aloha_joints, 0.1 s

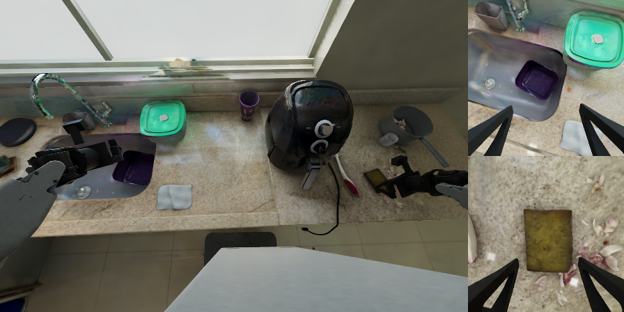R joints -34 -96 82 103 -74 -27 5, 344 -569 40, 25 8 -96, 32 -95 1, 82. L joints -46 63 28 -130 104 36 -54, 412 466 213, 55 17 -82, 30 -95 0, 89. Torso joints -146. Base. Head 0 65. Camera 164 61 736, 41 -2 -91, -1 -100 1
[-0.797, 1.094, 0.497, -2.265, 1.812, 0.631, -0.942, 0.99, -0.602, -1.673, 1.434, 1.806, -1.291, -0.470, 0.092, 0.91, -0.146, 0.000, 0.000, 0.000, 0.000, 1.138]

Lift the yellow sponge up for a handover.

[-0.797, 1.094, 0.497, -2.265, 1.812, 0.631, -0.942, 0.99, -0.602, -1.664, 1.434, 1.795, -1.291, -0.470, 0.093, 0.90, -0.146, 0.000, 0.000, 0.000, 0.000, 1.139]
